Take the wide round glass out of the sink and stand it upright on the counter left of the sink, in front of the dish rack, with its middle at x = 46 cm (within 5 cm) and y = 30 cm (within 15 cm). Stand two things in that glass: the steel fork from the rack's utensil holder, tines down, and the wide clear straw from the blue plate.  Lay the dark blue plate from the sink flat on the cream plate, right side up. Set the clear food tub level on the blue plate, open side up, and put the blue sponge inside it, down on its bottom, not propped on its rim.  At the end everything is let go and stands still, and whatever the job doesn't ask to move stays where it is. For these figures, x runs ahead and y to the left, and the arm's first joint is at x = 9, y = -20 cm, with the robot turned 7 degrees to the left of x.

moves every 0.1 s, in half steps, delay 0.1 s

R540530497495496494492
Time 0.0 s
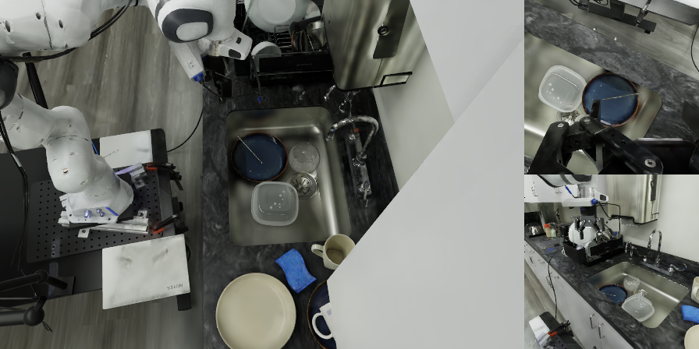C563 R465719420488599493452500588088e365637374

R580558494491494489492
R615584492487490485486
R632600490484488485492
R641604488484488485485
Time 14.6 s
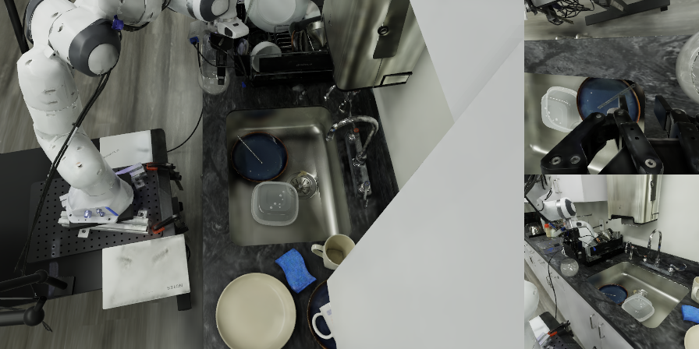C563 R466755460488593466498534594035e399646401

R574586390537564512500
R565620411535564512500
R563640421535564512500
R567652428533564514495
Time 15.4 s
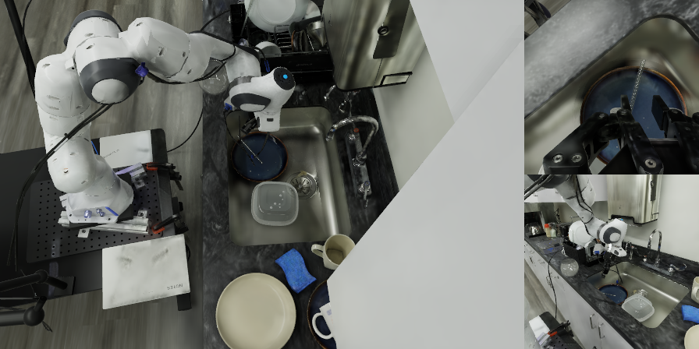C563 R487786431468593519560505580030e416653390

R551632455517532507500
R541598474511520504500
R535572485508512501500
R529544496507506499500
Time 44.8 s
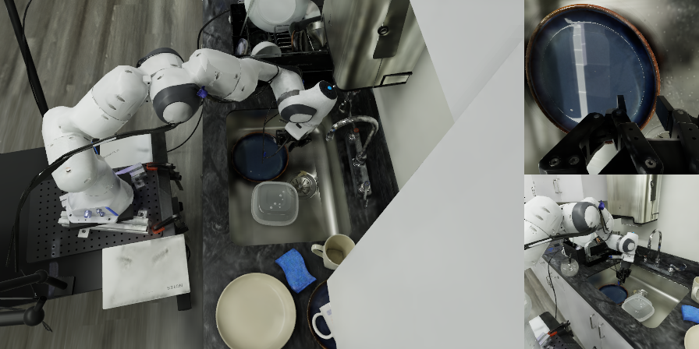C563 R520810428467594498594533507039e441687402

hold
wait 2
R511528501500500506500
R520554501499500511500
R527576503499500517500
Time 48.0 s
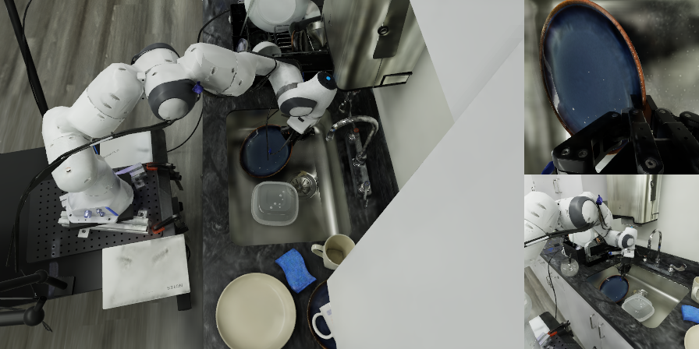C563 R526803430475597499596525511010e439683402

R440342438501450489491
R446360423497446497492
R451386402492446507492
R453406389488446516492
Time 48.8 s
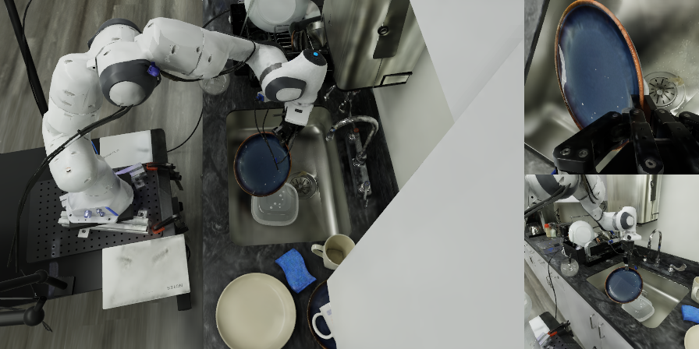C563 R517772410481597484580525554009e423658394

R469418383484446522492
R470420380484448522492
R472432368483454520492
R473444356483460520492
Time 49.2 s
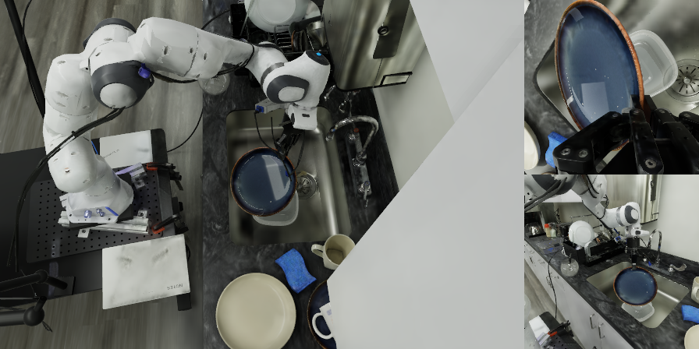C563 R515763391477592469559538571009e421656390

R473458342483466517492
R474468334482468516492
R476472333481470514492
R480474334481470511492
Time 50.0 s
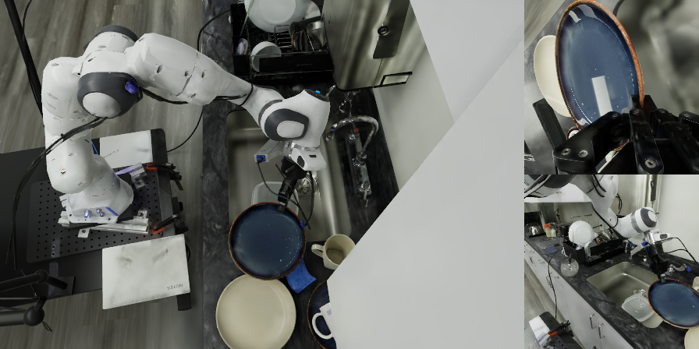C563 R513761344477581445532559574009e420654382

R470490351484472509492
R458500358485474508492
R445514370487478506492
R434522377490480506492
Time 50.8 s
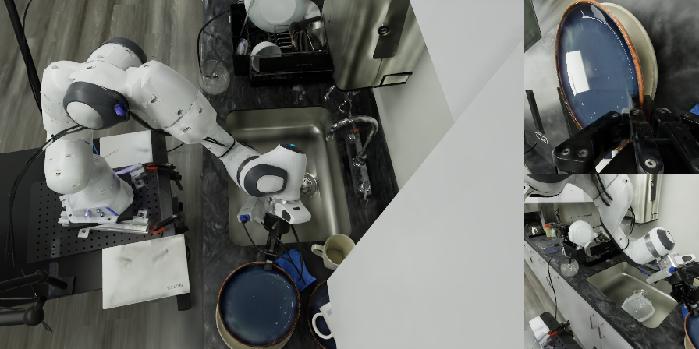C563 R502771305483571431515571569009e420653375

R480482477497494497492
R489476488497496497492
R493472492
R493470492
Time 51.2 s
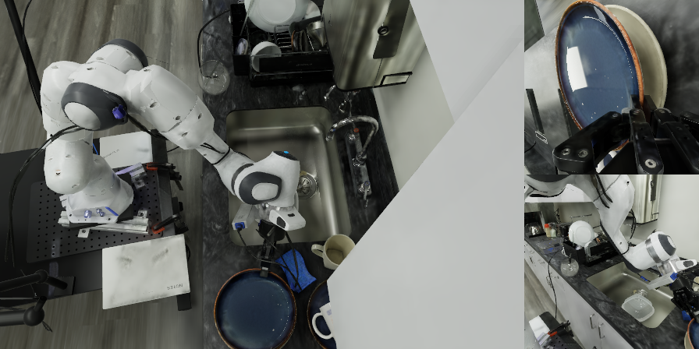C563 R500773302484570430513572569009e420653374

R493470492
R493470492
R493474495
R493482498
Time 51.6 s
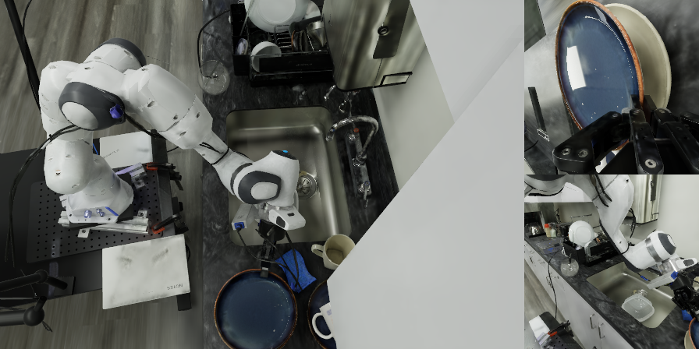C563 R500771302485569430513572568009e419652373

R494492500
hold
R500504503
R504504502
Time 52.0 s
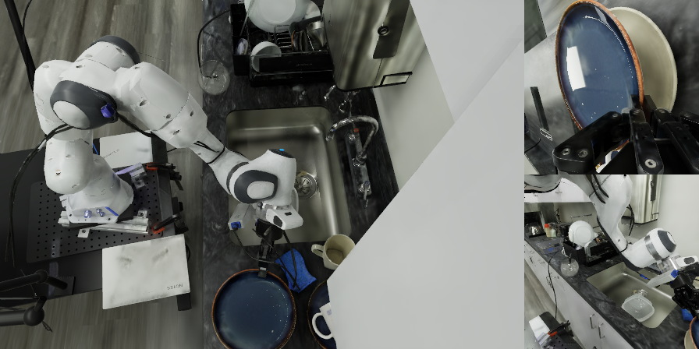C563 R499768301485570430513572568009e416651373

R506502500
R504502499
R505502496
R505502496
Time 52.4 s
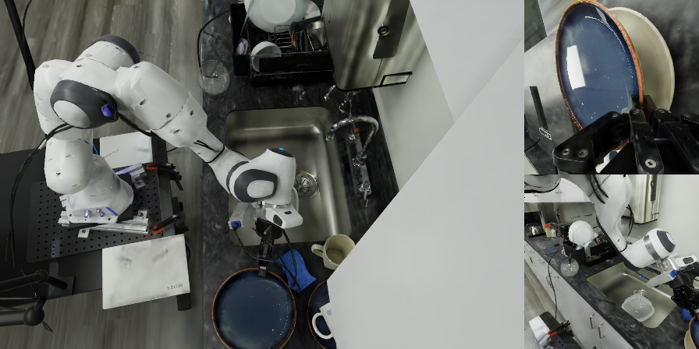C563 R499769302486569430513572568009e416651373

R505502496
R504502499
R504502499
R507522502
R508540503500500497492
R510550505
R510552502
R507544499
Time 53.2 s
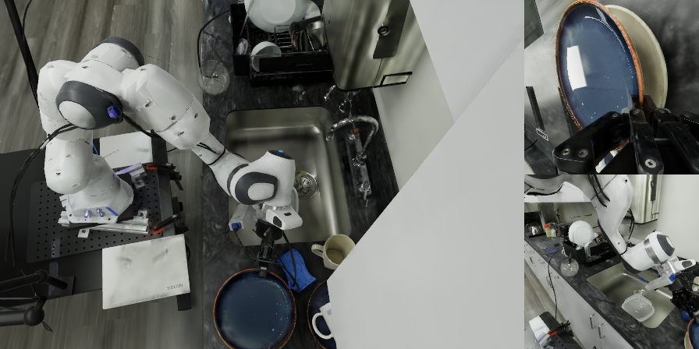C563 R499773303486570430513571569009e419652374

R507536496
R507522496
R507510496
R506498492499500498514
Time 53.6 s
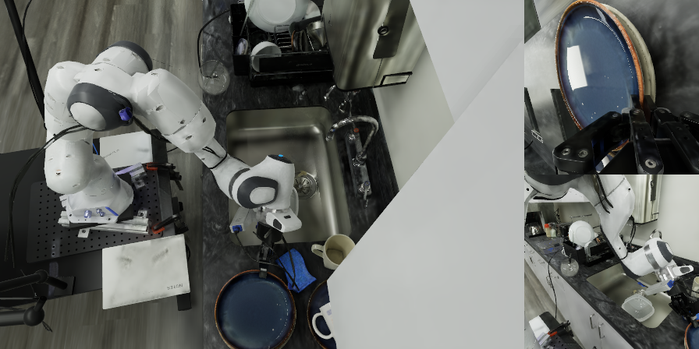C563 R500779303486570430513571569009e422655374

R504492489499500498509
R502492490499500498509
R498496494
R496486511
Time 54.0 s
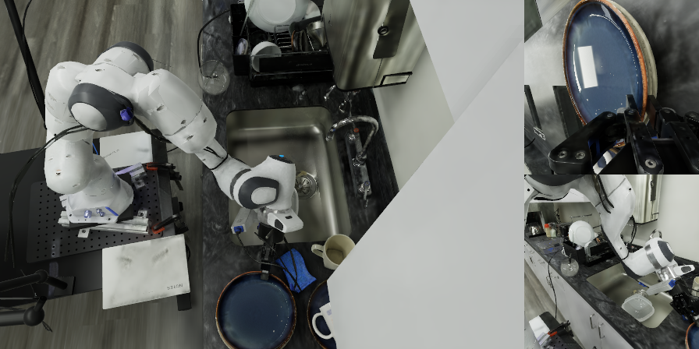C563 R501778302487569429513572568018e422655374

R497474527
R500500500500500500500
R500500500
R495506494
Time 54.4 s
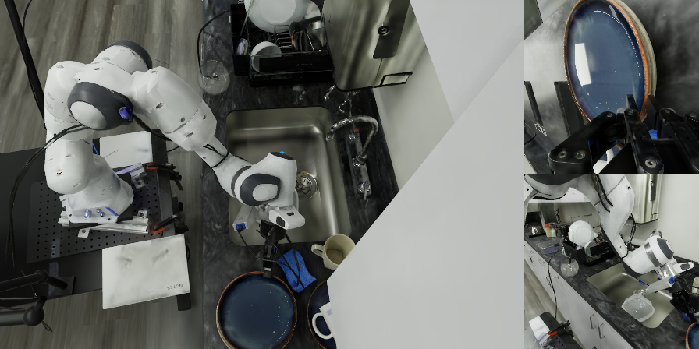C563 R503776303489569429513572568018e422655375

R493506495
R493508495
R492516494
R491524492
R494524505501502502505
R499520520501502502505
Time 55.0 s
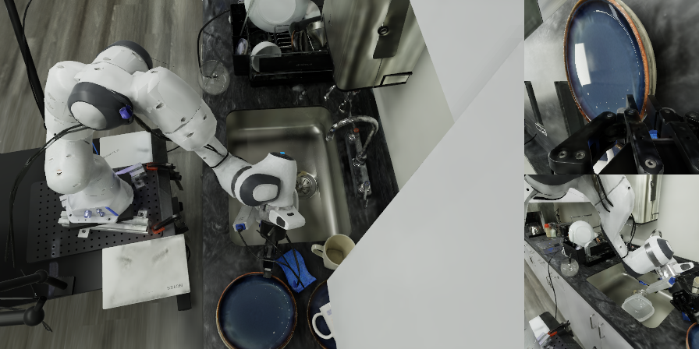C563 R503777303488569428513573568018e422655375

R504508541500502500510
R509496562502502499507
R506490567501502502510
R500484564
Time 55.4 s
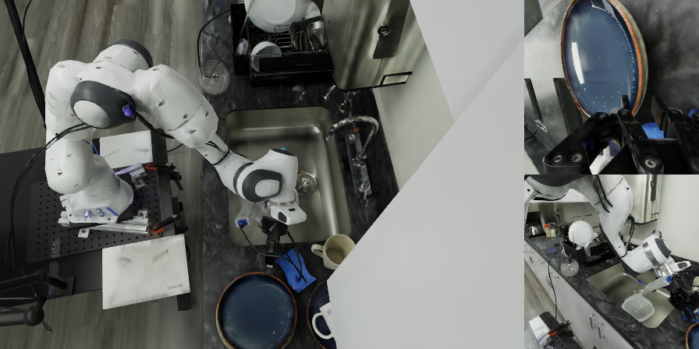C563 R505776307490568427513573567030e422655376

R492484552504504502505
R486488542507506502500
R481496527507506502500
R479504521507508502500
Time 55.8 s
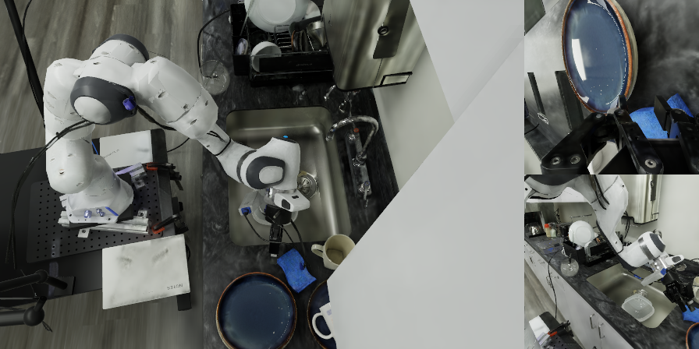C563 R507773313491567426512574566035e421654378

R478508517505506503500
R478510517507506505500
R478510517507506505500
R478510517507506505500
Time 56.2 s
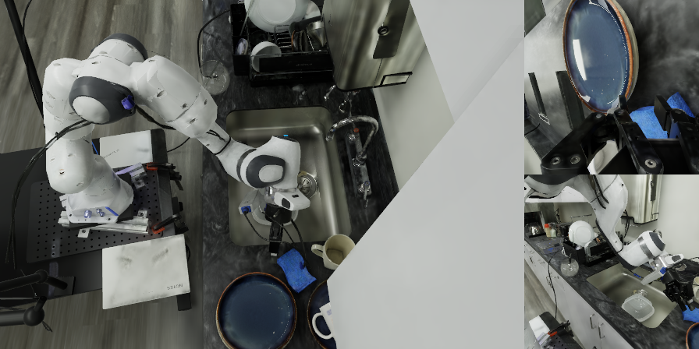C563 R507772313491567427513574566035e421654378

R482510516505504503500
R487506509
R489504502
R490502498
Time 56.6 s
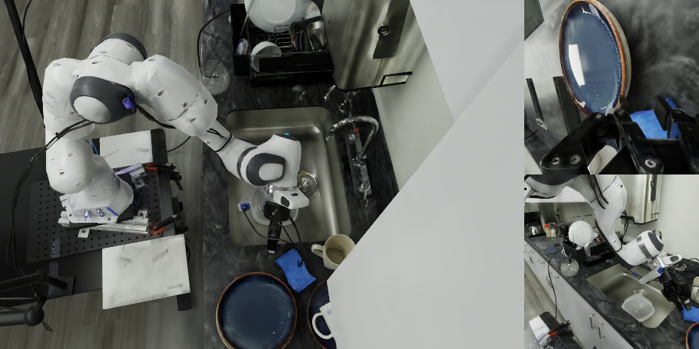C563 R506773315488568428514573567035e421654379

R495500497
hold
hold
hold
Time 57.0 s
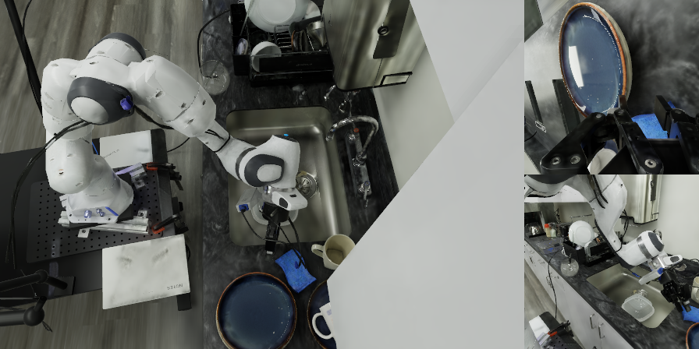C563 R504773315488569428514573567035e420653378

hold
hold
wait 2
R507496547507494499512
R512490596514490501512
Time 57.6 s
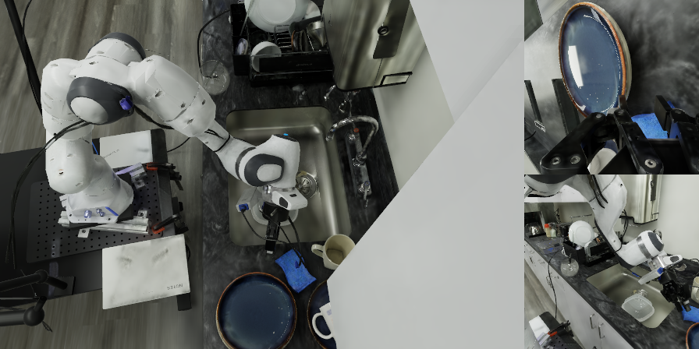C563 R504773315488569429513572568035e420653378

R514496637518488500519
R510500654518486500509
R503518655514488501515
R496536650511490501507
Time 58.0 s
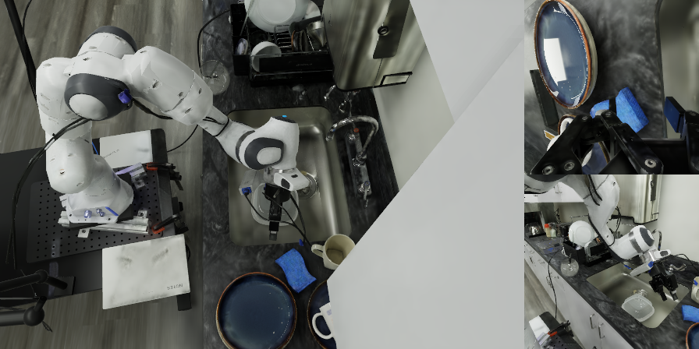C563 R508774335493576435509565575057e417651380

R493550644510492502513
R495558640508494501507
R501564640507496499512
R505570639507498499507
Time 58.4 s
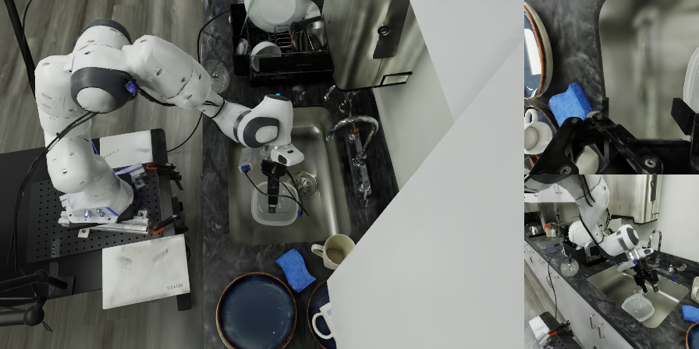C563 R507780358496580441502559580071e416652385

R512574641509498498512
R519576643509496498507
R527588631507498496510
R529600618505498496500
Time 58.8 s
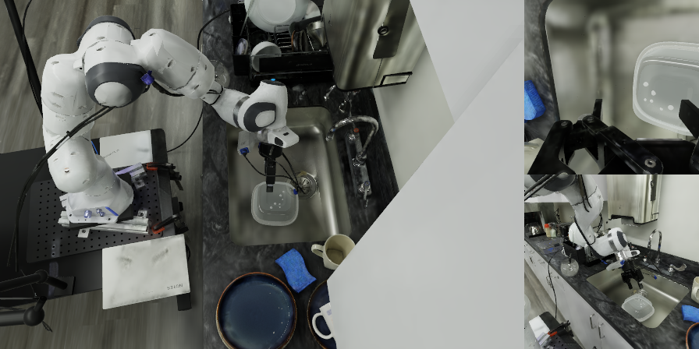C563 R505788380497584446498554584084e419655391

R533608583
R535612555
R533596532499504496500
R533578519499504496500
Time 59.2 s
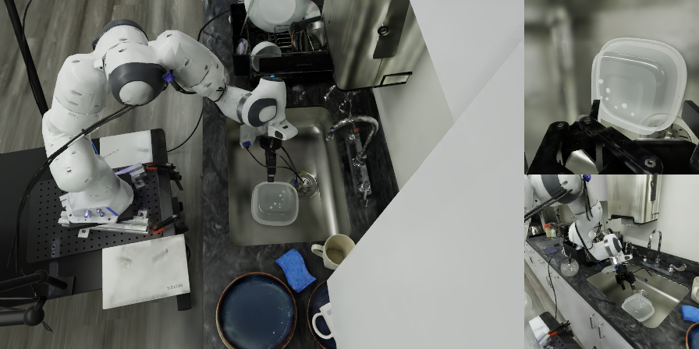C563 R506801393498585448496552585088e425662396

R527550513498504494500
R524530509496504495500
R519518507496504495500
R515514505496504495500
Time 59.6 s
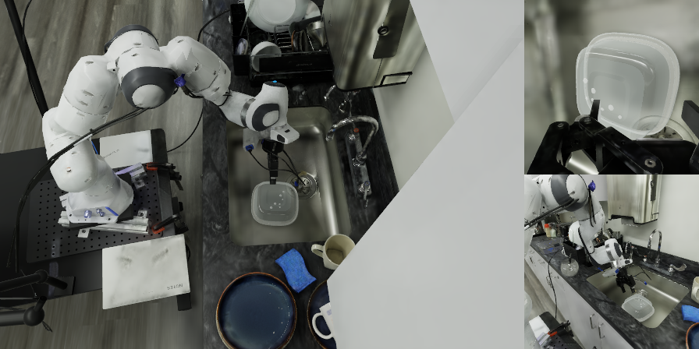C563 R508807394498586448496552586088e429667398

R514514504496504495500
R511516504496504495500
R510514502497504497500
R507510499
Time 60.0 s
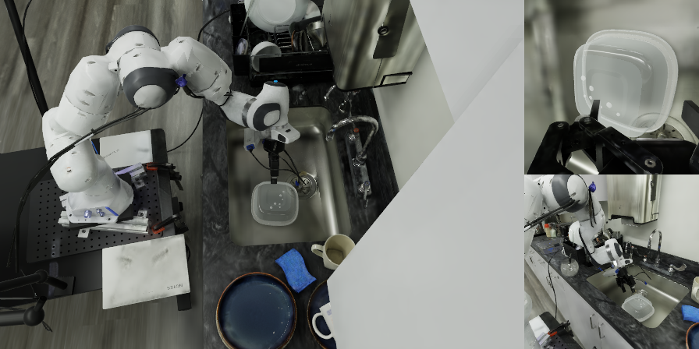C563 R509808395499586448498552586088e430668399

R506504498
R505500496
R500496497
R499496498
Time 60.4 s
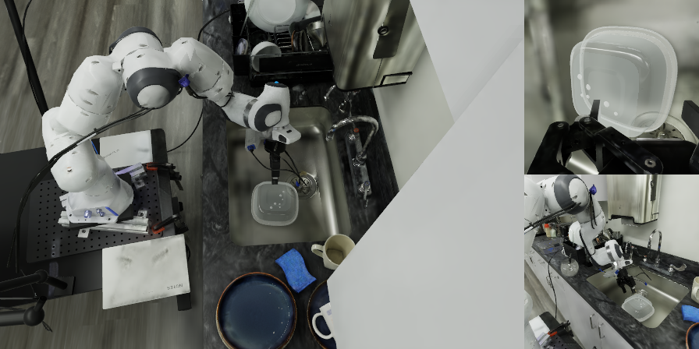C563 R510809395499585447499553585088e431669400

R496496498
R496496501
R496496501
R497496500
R496496498
R496496498
R496496498
R496496498
R496496498
R496496498
R496496498
R496498498
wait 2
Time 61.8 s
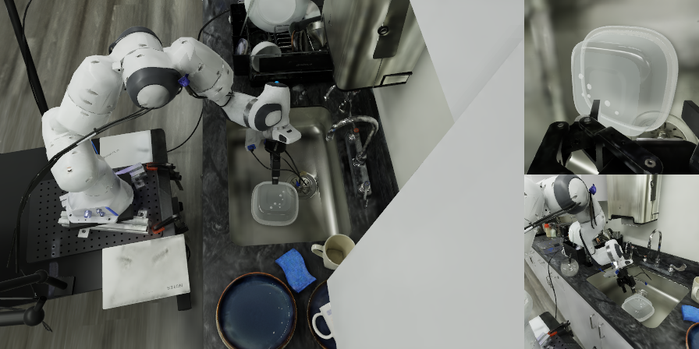C563 R511809395499585447500553585088e431669400

hold
hold
hold
hold
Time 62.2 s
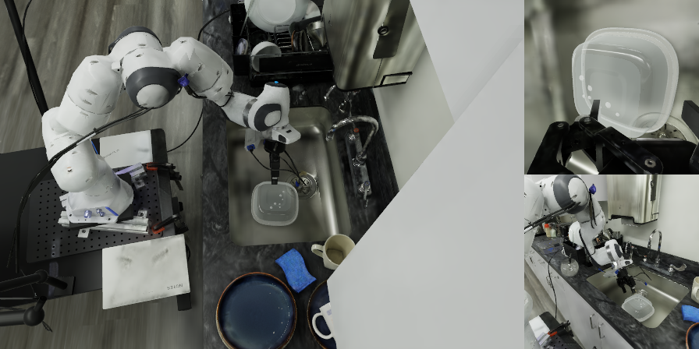C563 R510809395498585447499553585088e431669400

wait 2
R503522503
R503542503
R505564503
R510582505
R514592507
R521594508
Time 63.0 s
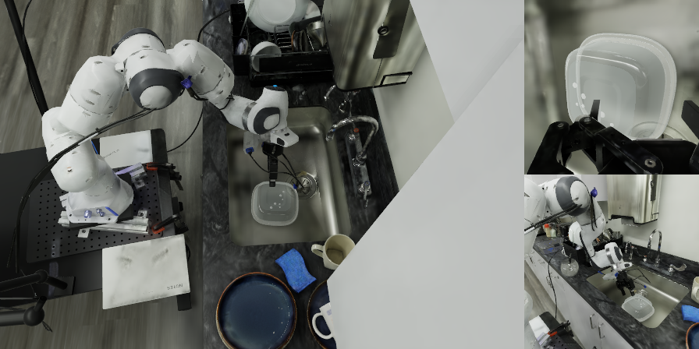C563 R508814395497585447498553585088e432671401

R527572506
R528550505499502493500
R550538499499502493500
R567536494499500493500
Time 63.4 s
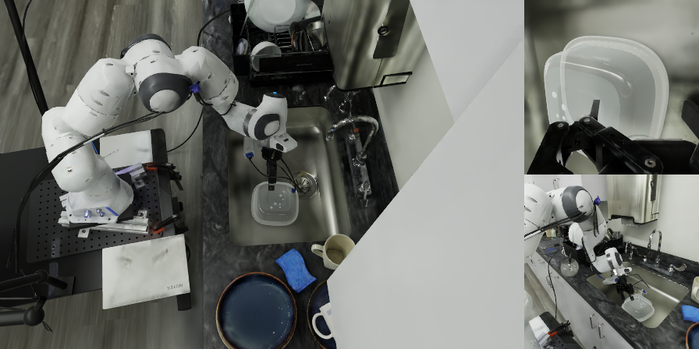C563 R508822395497585447498553585088e435677402

R580540488
R587540484
R590540482
R590540482
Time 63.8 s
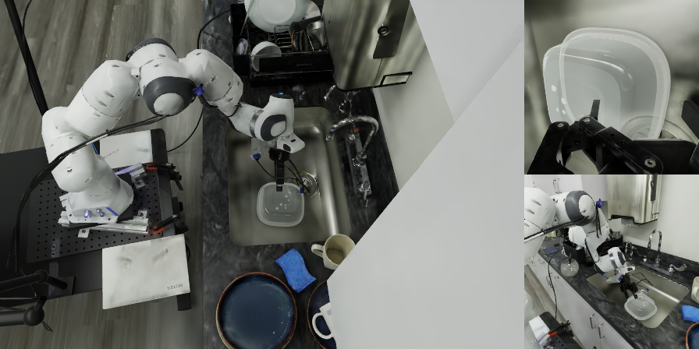C563 R516822394499585447500553585088e437680402

R569540488
R563540490
R557538492
R556538494
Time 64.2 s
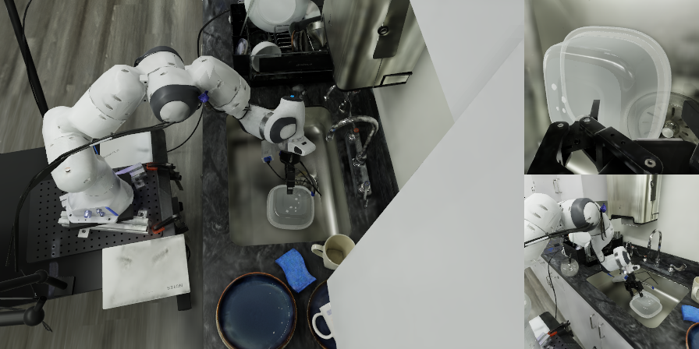C563 R524822391500584446500554584088e440685401

R546538497
R540536497500500503500
R536534498
R536532498
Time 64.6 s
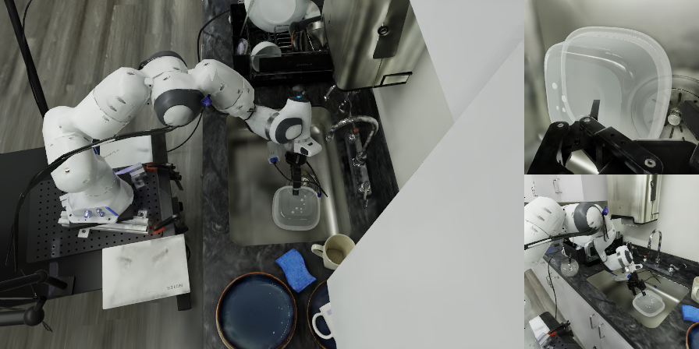C563 R529822390499584446500554584088e442688400

R534530497498500501500
R534528497
R533526495
R531524496498500501500
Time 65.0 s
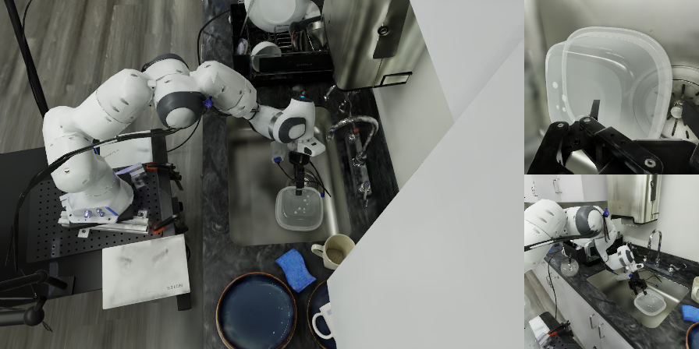C563 R533822389499583445500555583088e443691400

R526524496
R521526497
R517526498
R516526500
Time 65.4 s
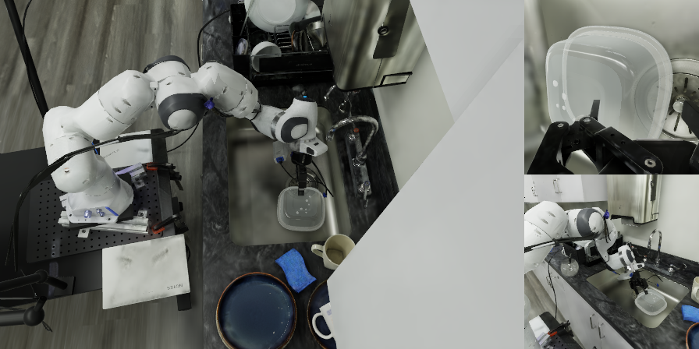C563 R534821389499583444500556583088e444692400

R514526498
R514526498
R513526499
R511524501
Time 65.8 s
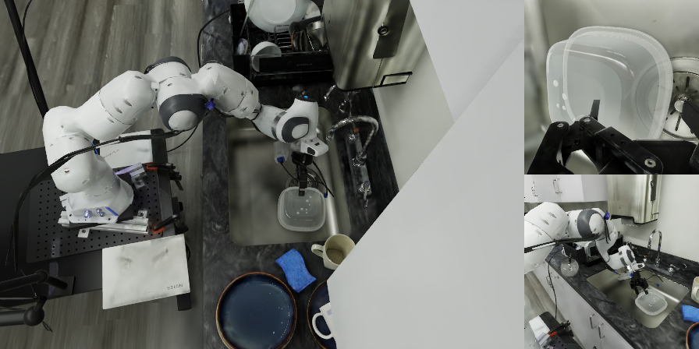C563 R535822389498582443500557582088e444693400

R510524502
R510524502
R510524502
R506526498490498501500
R502526493476498500500
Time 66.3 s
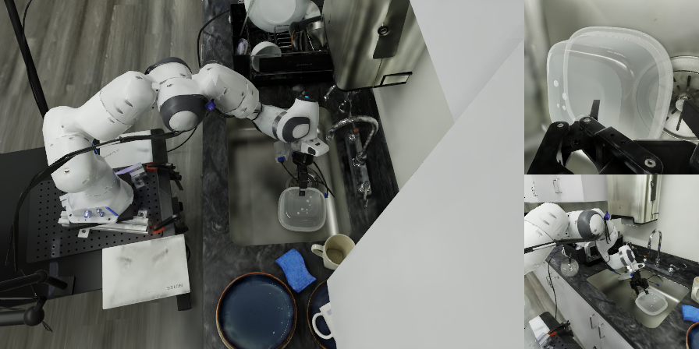C563 R535822389498582443500557582088e444695401

R502526493470498499500
R505526493469498498500
R509524495472498495500
R512522495473500494500
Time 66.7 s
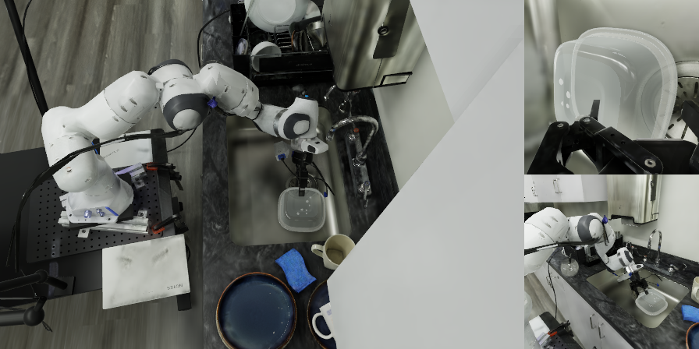C563 R534822387496575434498566575088e444699404

R512520495473500494500
R512518495475500493500
R512518492474498491500
R514518488474498491500
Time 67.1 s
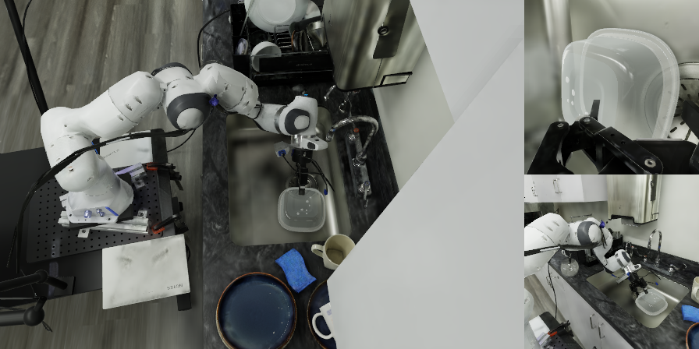C563 R534822387496567426497574567088e444705408

R511520482476498491500
R510520475479498492500
R510520470482500492500
R507522465483500493500
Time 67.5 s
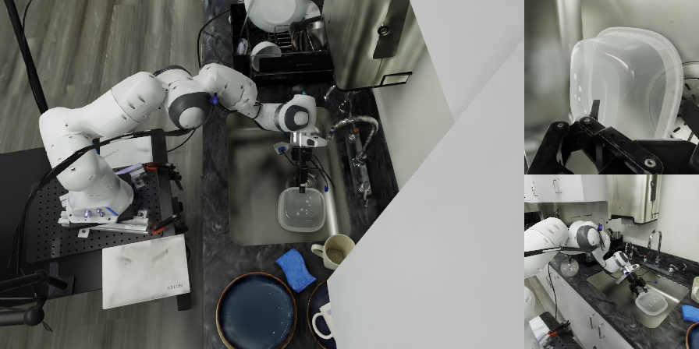C563 R535821386497560420497580560088e443710411

R506522471486500493500
R506524479489498494500
R504500478481498493500
R506466476471496491500
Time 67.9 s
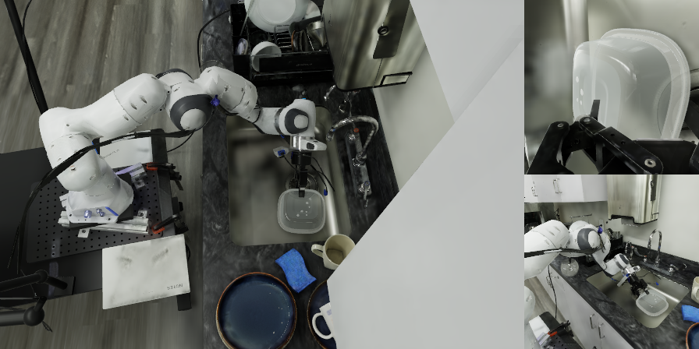C563 R534822382496556417497583556088e443713411

R505444469465494491500
R507428465465494491500
R502422453468494491500
R501422449475494490500
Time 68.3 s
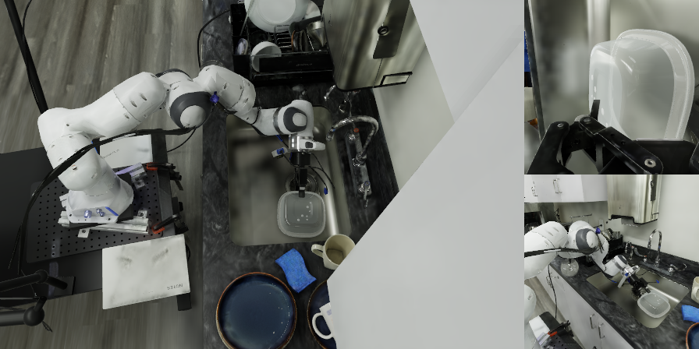C563 R534817378497545411496589545088e442714413

R496418447479494492494
R491410450483494493494
R487404455486494493482
R486404459488492492487
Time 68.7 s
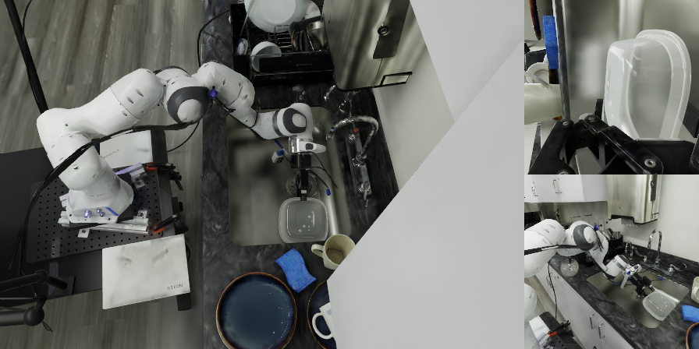C563 R534808370499535406496594535081e442710414

R486410457489492494475
R486418454491492492486
R489428445492492494474
R491436438493492492483
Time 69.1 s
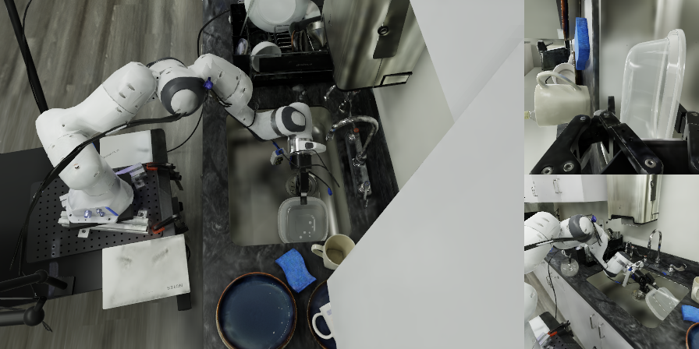C563 R533797363501528404496596528057e440702414

R493454456496494493487
R495470476499494493494
R496472495502494493487
R498470504502494493486
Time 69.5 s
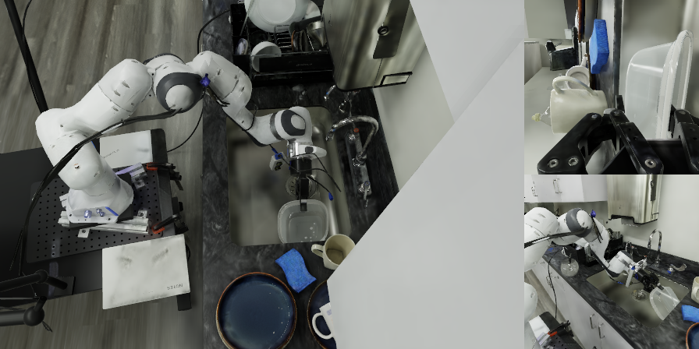C563 R532792356501526403496597525041e439697413

R500462506502494493475
R501456507502494493485
R500454506500494494472
R497454505500494494481
